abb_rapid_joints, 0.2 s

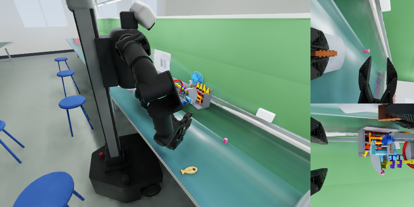R joints -25 -80 93 -97 35 3 -69, 324 -313 128, 80 59 4, -2 -4 100, 45. L joints 157 160 83 -93 28 -7 42, 253 -206 50, 65 -72 -26, -74 -67 0, 12. Camera -78 -940 647, 23 83 -51, 96 -27 0
T_ROB_R: MoveAbsJ [-24.5,-80.1,93.3,-97.0,34.8,3.0,-69.0], vmax, fine, tool0;
T_ROB_R: g_MoveTo 45.0;
T_ROB_L: MoveAbsJ [156.9,160.4,83.0,-93.1,28.5,-6.5,42.1], vmax, fine, tool0;
T_ROB_L: g_MoveTo 11.9;

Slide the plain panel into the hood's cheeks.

T_ROB_L: MoveAbsJ [156.0,159.3,83.1,-96.9,29.0,-4.0,43.1], vmax, fine, tool0;
T_ROB_L: g_MoveTo 0.0;
